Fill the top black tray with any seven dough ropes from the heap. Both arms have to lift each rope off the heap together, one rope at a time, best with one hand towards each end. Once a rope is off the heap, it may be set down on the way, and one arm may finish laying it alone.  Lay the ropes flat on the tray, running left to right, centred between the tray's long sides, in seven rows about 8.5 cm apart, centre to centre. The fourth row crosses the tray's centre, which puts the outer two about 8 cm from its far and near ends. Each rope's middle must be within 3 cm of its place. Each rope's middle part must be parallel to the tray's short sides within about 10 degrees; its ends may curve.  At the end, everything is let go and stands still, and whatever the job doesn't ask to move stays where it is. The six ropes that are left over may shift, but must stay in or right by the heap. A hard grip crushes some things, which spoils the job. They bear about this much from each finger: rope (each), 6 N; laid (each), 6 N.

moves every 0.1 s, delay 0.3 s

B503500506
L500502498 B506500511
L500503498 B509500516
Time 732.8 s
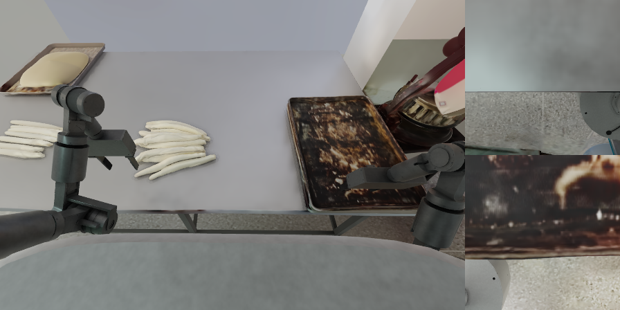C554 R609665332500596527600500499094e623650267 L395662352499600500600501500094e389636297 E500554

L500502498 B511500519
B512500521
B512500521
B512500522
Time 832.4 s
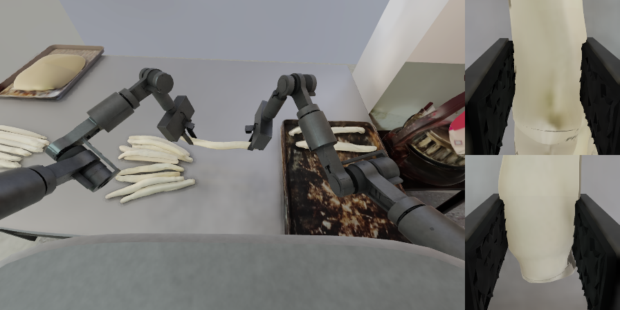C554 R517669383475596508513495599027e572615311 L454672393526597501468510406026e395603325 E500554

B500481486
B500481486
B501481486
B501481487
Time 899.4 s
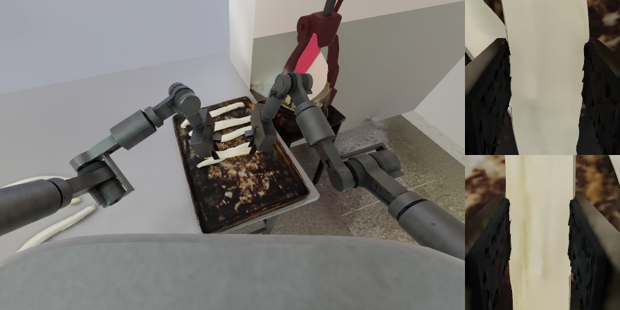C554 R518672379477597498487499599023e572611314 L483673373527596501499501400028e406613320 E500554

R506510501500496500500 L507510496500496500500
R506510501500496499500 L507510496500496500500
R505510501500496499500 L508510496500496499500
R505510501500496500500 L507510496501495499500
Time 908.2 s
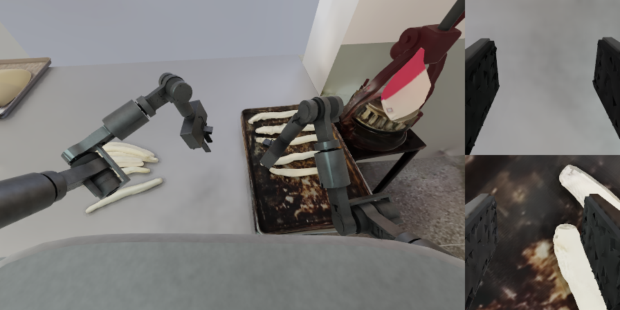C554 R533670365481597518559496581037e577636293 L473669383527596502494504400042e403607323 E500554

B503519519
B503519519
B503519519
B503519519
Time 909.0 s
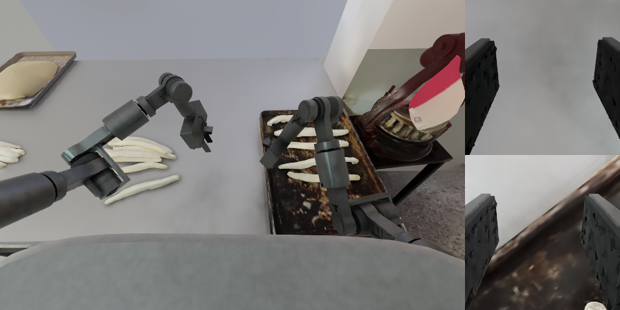C554 R533670365481597518559496581037e577636293 L473669383527596502494504400042e403607323 E500554

B504519519
B504519519
B505518519
B505518519
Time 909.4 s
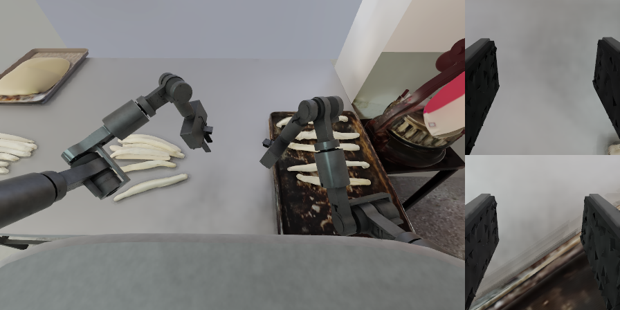C554 R533670365481597518559496581037e577636293 L473669383527596502494504400042e403607323 E500554

B505518519
B505518519
B505518519
B505518519
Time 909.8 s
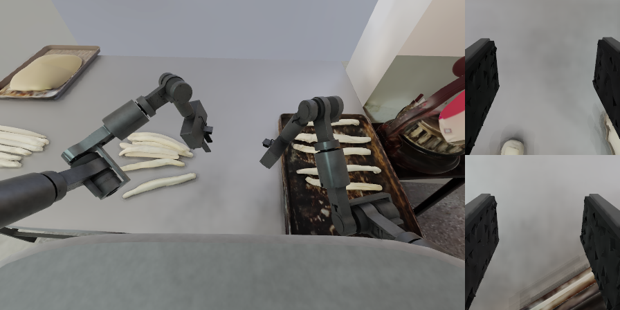C554 R533670365481597518559496581037e577636293 L473669383527596502494504400042e403607323 E500554

B505518519
B505518519
B506518519
B506518519
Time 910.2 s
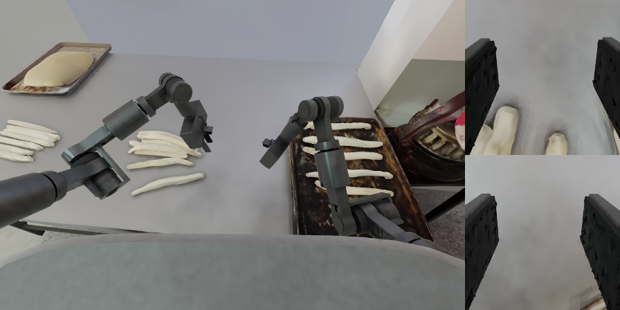C554 R533670365481597518559496581037e577636293 L473669383527596502494504400042e403607323 E500554

B506518519
B506518519
B506518519
B507518519
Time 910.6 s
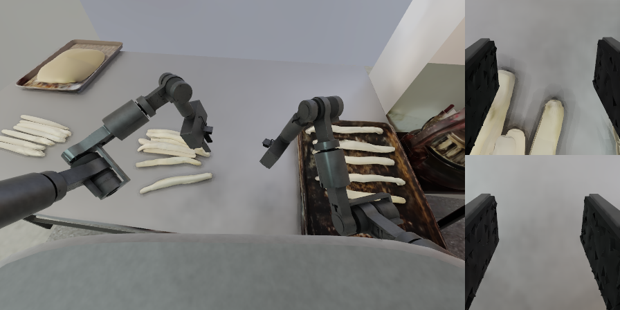C554 R533670365481597518559496581037e577636293 L473669383527596502494504400042e403607323 E500554

B507518519
B507518519
B507518519
B507517519
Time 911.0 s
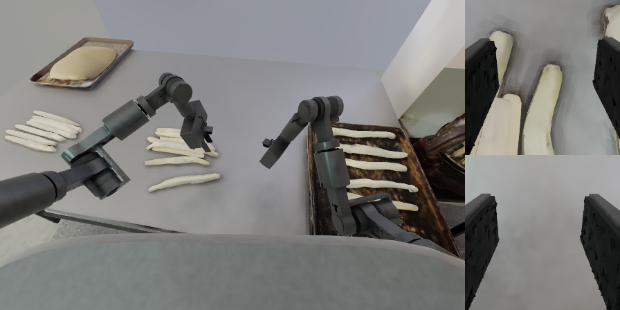C554 R533670365481597518559496581037e577636293 L473669383527596502494504400042e403607323 E500554

B507517519
B508517519
B508517519
B508517519
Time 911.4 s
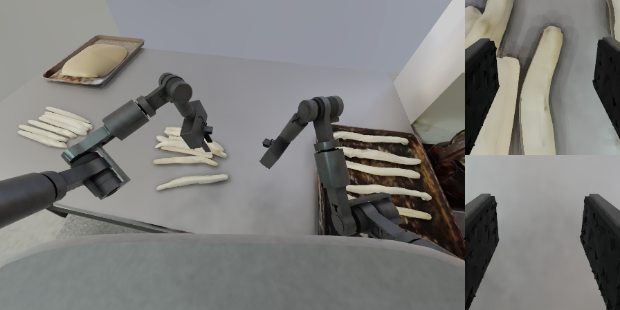C554 R533670365481597518559496581037e577636293 L473669383527596502494504400042e403607323 E500554

B507518519
B507518520
B507518519
B508517519
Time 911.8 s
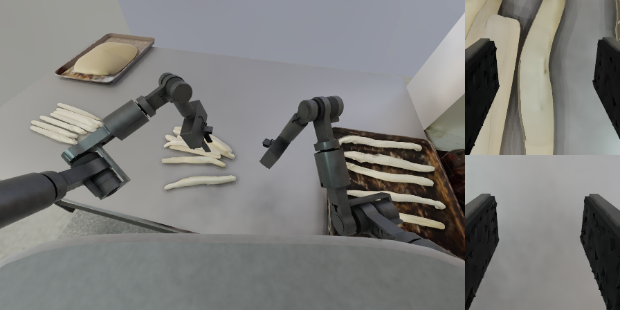C554 R533670365481597518559496581037e577636293 L473669383527596502494504400042e403607323 E500554

B509517519
B509516519
B509516519
B509516519
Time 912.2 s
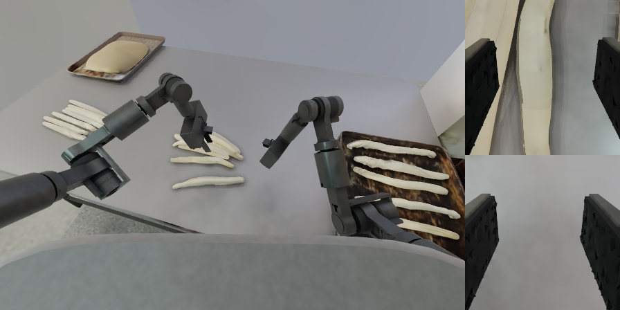C554 R533670365481597518559496581037e577636293 L473669383527596502494504400042e403607323 E500554

B509516519
B510516519
B510516519
B510517520
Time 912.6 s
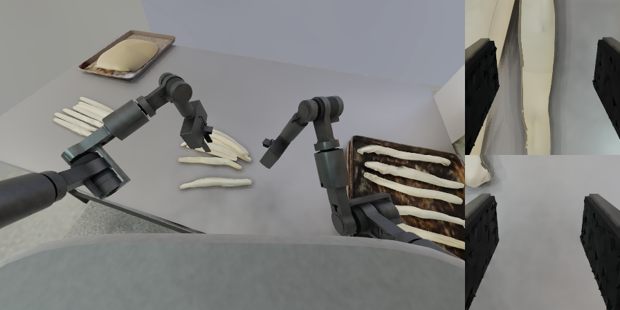C554 R533670365481597518559496581037e577636293 L473669383527596502494504400042e403607323 E500554

B510517519
B509517519
B509516519
B509516519
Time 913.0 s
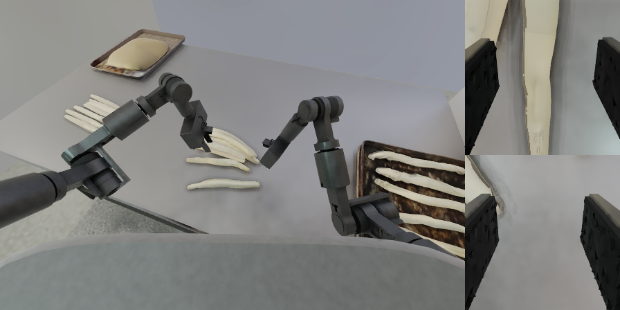C554 R533670365481597518559496581037e577636293 L473669383527596502494504400042e403607323 E500554

B510516519
B507512514
B505508509
B503504505
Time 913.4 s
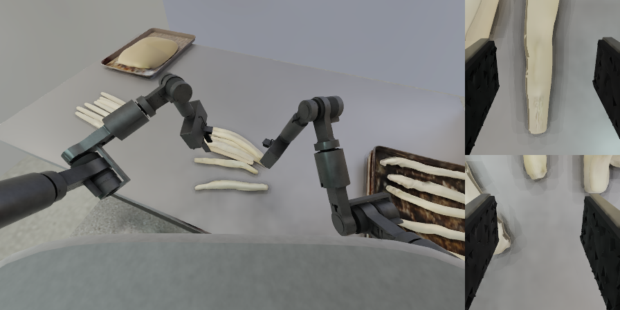C554 R533670365481597518559496581037e578636293 L473669383527596502494504400042e403607323 E500554

hold
hold
hold
hold
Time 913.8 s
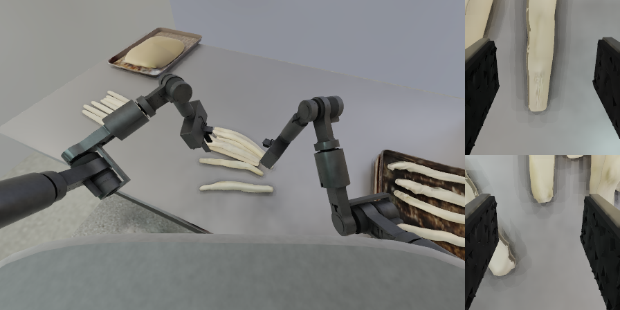C554 R533670365481597518559496581037e577636293 L473669383527596502494504400042e403608323 E500554

R499506501 L501505500
R498511503 L503511501
R497513503 L504513501
R497513503 L504513500
R497512503 L503513500
R497512503e507503500 L503513500
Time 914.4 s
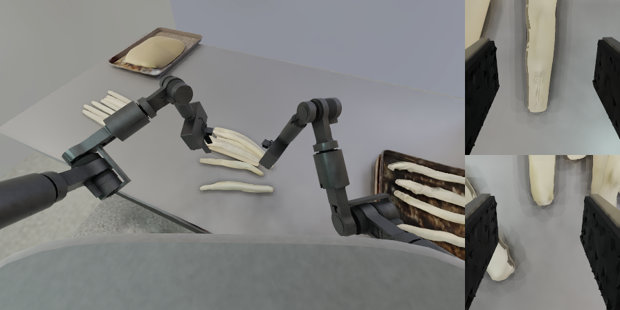C554 R533673366481597518559496581037e577636293 L473673383526596502494504400042e404608322 E500554

R497513503e508503500 L504513500
R499513503 L504513501501499501500
R498512502 L504513500
R497512502 L504513500
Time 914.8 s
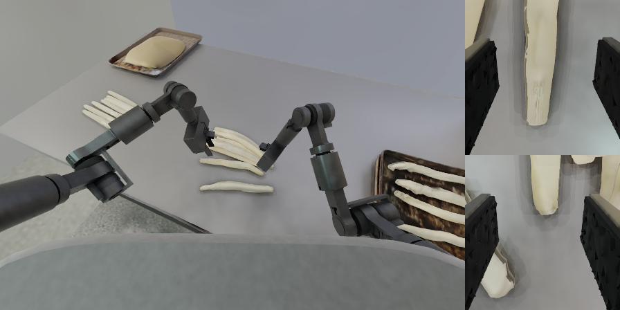C554 R531679367481597518558497581037e578637292 L475678383526596502494504400042e405610322 E500554

R497513503 L503513500
R498513503 L503513500
R498512502 L504513500
R498513502 L504513500
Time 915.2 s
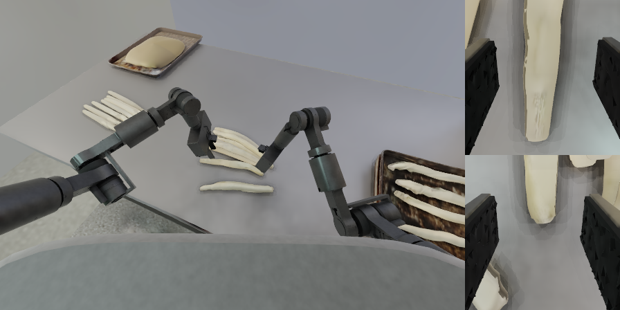C554 R530684368481597518559497581037e579638292 L476684383526597503495504400042e407611321 E500554

R497513502e506502500 L504513500
R497513502e506502501 L504513500
R498513503 L504513500
R498513502 L503513500
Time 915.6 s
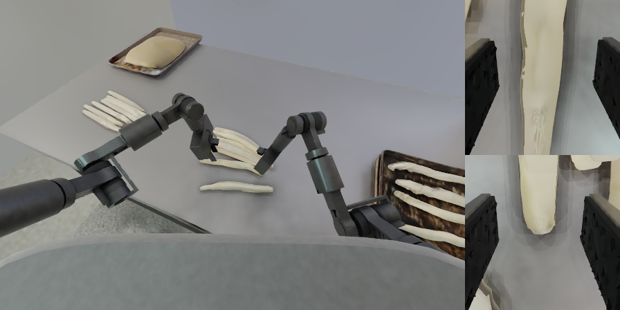C554 R529689369481597518558497581037e579638291 L478689384526597503495504400042e410612320 E500554

R498512502 L504512500
R498512502 L504513501
R497513502 L504513500
R497513502 L504512500
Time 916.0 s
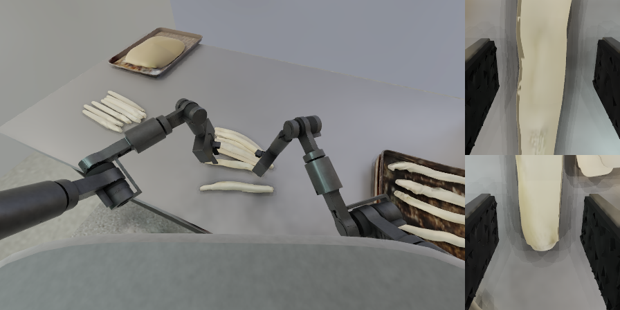C554 R528694370481597518559497581037e580638291 L479694384526597503495504400042e412613319 E500554

R498510502 L503511500
R498509501 L502509500
R498507501e505501501 L502506500e500497502
R499505500e506501502 L502505500e500497502
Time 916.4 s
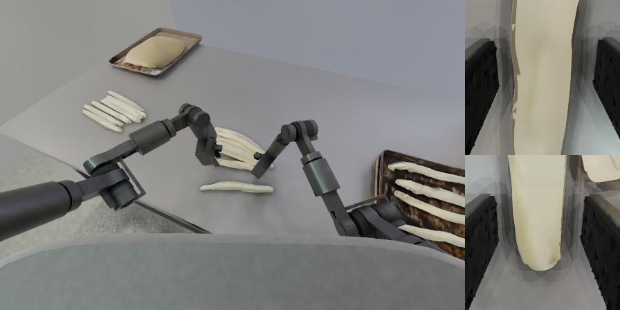C554 R527699371481597518559497581037e579639291 L481700384526597503495504400042e415613319 E500554

R500501501501499500478 L500502501500499500480
R500501501501499500478 L500500500500499500480
R500501500500500500492 L500500500500500500493
hold
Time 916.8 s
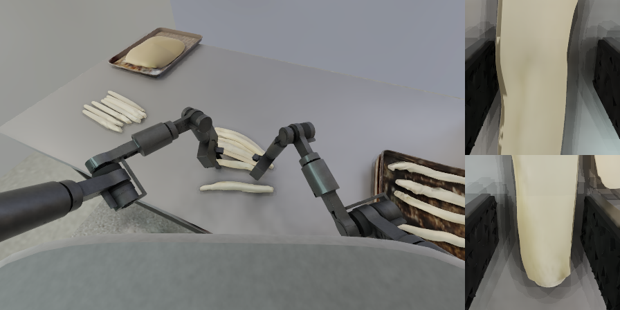C554 R527702371481597518558496581024e580639291 L481702384526597503495505400030e416613319 E500554

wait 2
R500494500 L500495500
R500488500 L501489500
R499487501 L501487499
R499487501 L501487500
